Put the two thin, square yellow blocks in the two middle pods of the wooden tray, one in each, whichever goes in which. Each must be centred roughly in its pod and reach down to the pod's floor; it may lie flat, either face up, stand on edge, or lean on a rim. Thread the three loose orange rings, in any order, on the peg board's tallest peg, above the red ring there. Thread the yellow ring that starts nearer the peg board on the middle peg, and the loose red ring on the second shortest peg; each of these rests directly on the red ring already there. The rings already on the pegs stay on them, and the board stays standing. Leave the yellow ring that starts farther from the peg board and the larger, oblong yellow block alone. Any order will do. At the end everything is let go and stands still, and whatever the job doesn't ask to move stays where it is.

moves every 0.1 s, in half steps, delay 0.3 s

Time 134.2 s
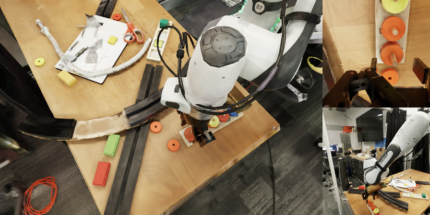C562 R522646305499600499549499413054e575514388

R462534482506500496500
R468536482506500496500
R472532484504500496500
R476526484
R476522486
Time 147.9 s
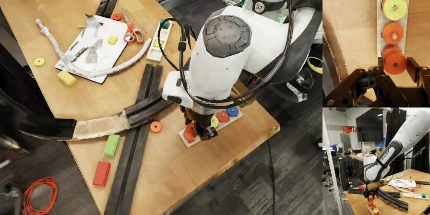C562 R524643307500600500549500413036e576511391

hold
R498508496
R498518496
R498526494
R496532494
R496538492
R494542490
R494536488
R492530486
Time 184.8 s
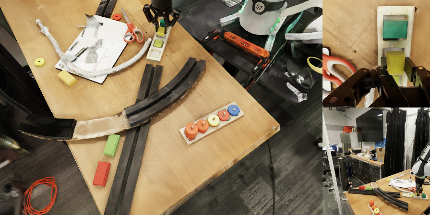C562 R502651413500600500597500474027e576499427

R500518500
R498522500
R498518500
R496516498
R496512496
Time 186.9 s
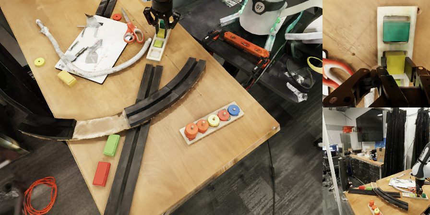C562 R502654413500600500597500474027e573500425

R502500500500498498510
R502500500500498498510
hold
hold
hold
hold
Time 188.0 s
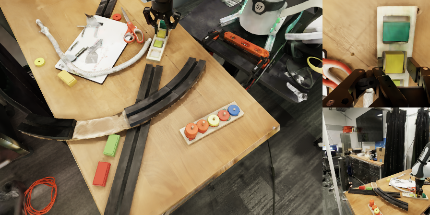C562 R502654413500600500597500475037e573500425

R500460500
R480424512500514502500
R460392526500524502500
R440398542500534504500
R430420552500538504500
R428450556502540502500
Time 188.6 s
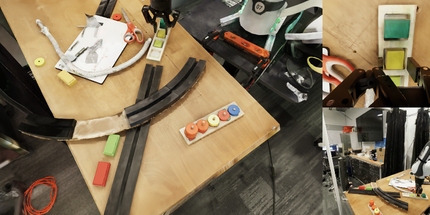C562 R500651413502600500596498473037e575499426

R426478556504540500506
R420494552504540498506
R416506550504540498505
R410516550504540498500
R408520550504542498500
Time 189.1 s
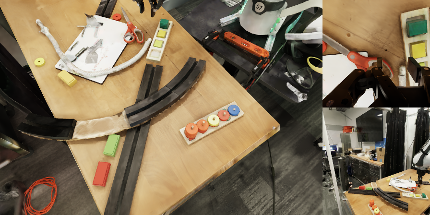C562 R487637422500600498588500453041e578498430

R408520550502542498500
R408526550502542498500
R410530548502540498500
R416532544504536498500
R432528534504530498500
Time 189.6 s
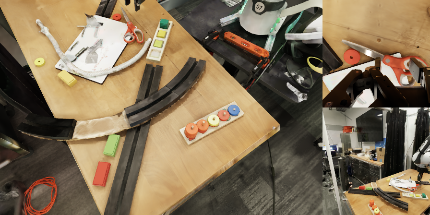C562 R473638431500600499575500434044e568502429

R448534526504524498500
R460534520502520498500
R468534516502518498500
R474532514502516500500
R478526512502514500500
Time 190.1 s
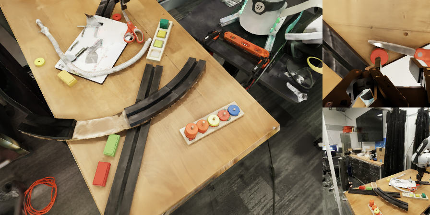C562 R461642438500600499563499422044e557508427

R480522510502512500500
R484520506502510500500
R488522504502510502500
R490524502502508502500
R492520502502506502500
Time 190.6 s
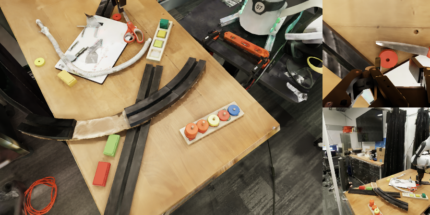C562 R457647440501600499558499419044e552512427

R490514502502506502500
R488510502502506504500
R488506502502506504500
R490504502502506504500
R490504502502506504500
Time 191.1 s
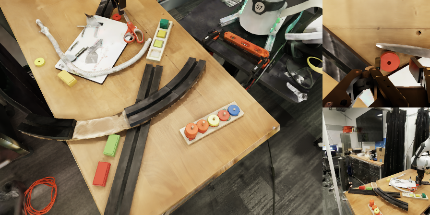C562 R457650440502600499557498418044e550513426

R490506502502504504500
R492506502
R496504502
hold
hold
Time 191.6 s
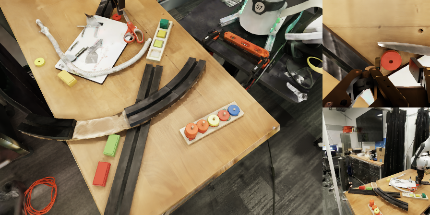C562 R456650440501600499556499417044e549514426

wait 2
R498500500
R496504500
R496508500
R496514500
R498520500
R498524500
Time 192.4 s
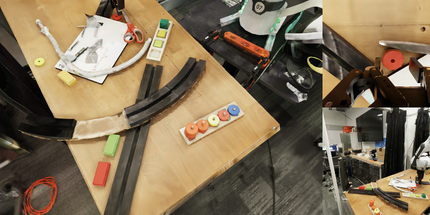C562 R456651441500600500555500416044e549514426

R500524500
R500524500
R500518500
R500516500
R500514498
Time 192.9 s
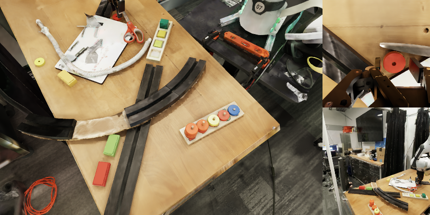C562 R456654441500600500555500416044e547516426

R498514498
R498512498
R498510500
R498506500
hold
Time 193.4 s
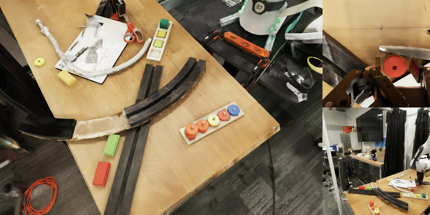C562 R456657441500600500554500416044e546517426

hold
hold
hold
hold
hold
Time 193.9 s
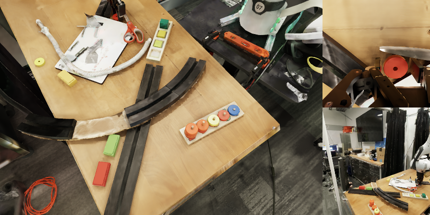C562 R456657441500600500554500416044e545517426

hold
hold
hold
hold
R500500500500500500460
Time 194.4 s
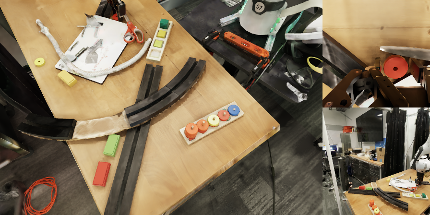C562 R456658441500600500555499417044e545518426

R500500500500500500460
R500500500500500500460
R502500500500500500464
R502500500500500500464
R502500500500500500464
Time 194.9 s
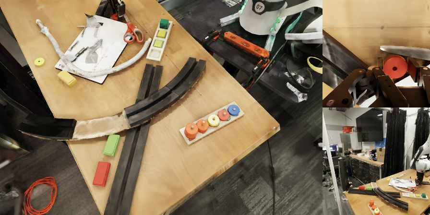C562 R456657441500600500555500417037e545517426

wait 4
R502484500
R502468500
R502432500
R502396500
R522366484
R544350468502502496490
R568376446502504494490
R588410432502504494490
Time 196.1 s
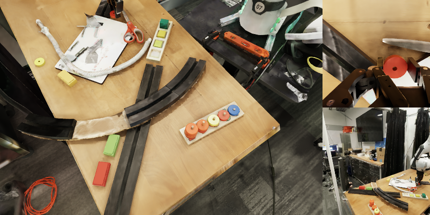C562 R453652440498600499556500417037e548515426

R600442428502504494490
R586468450504504494490
R584478454504506494490
R582482452504506496490
R586484444504506496490
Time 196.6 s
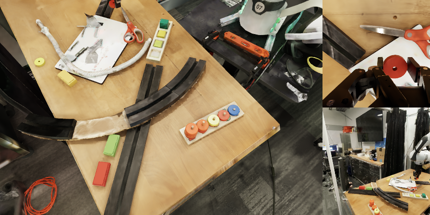C562 R460634429498600498556500417037e561505426

R570484454504504498490
R570482450
R572482446
R578484440504506502490
R566484452504506502490
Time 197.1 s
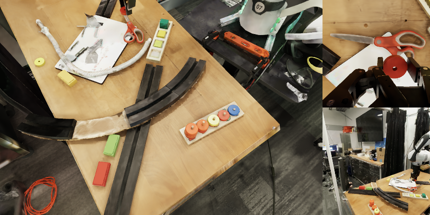C562 R470633419501600499555498416037e569502426

R568484450
R572484448
R578484440
R564486454
R566484452
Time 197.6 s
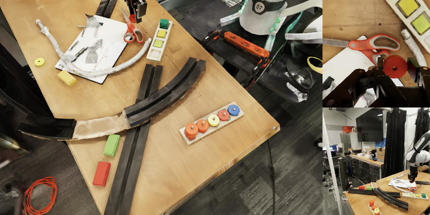C562 R480633408501600499554499416037e575499426

R568486450
R574486442502506502490
R562486456502506502490
R564486454
R566486452502504504490
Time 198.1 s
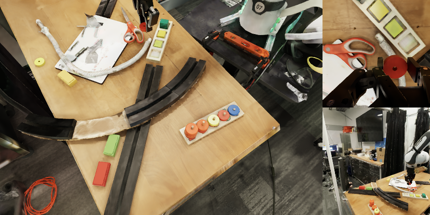C562 R490632396501600499554499416037e580497426

R572486444502504504490
R560488456
R562486454
R564486454504504502490
R570488446504506502490
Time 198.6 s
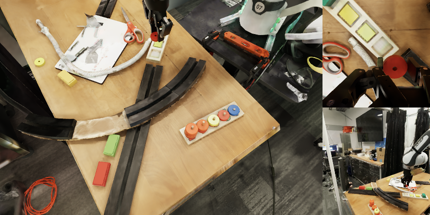C562 R500632385501600499553498415037e585496426

R558488460504504502490
R560488458504504502490
R562488456504504502490
R568488448504506502490
R558488460504504502490
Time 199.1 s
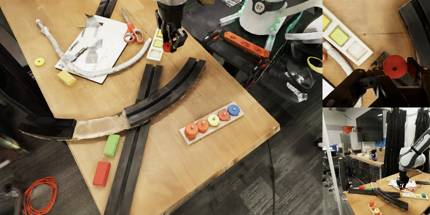C562 R509631373501600499552498415037e588496425

R560488458504504502490
R562488458504506502490
R568488450504506502490
R556488462504506502490
R558488460502504502490
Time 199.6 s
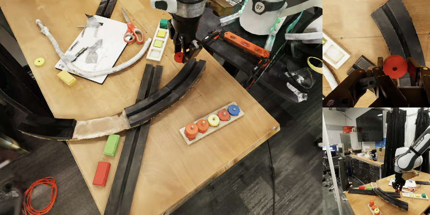C562 R518631362501600499552498414037e591495424

R558486456502506502490
R564486448502506502490
R554486458502506502490
R554486452502506502490
R554488448502506502490
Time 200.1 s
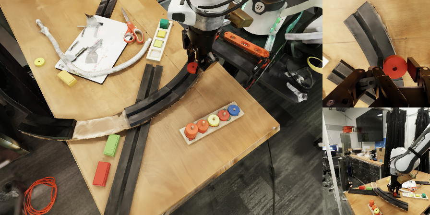C562 R528631352501600499551498414037e592495423

R558488438502506502490
R546490452504506502490
R548498448504506500490
R548508446506506500490
R556514438506506500490
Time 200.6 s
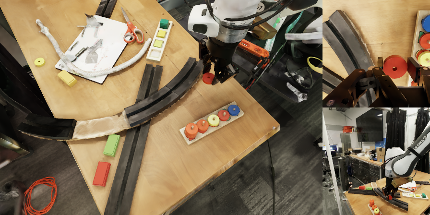C562 R539630341500600498550498413037e594495421

R544514450506504500490
R538532454506504500490
R530546460506504502490
R526554462506504502490
R520550468504504502490
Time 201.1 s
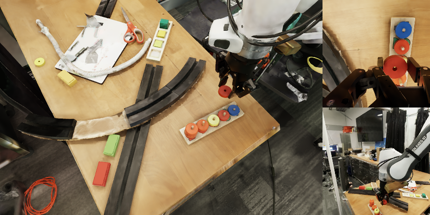C562 R549631330501600498549497413037e593496417

R510548476504504502490
R502544486504504504490
R496540494504504504490
R496534496504504504490
R496528498
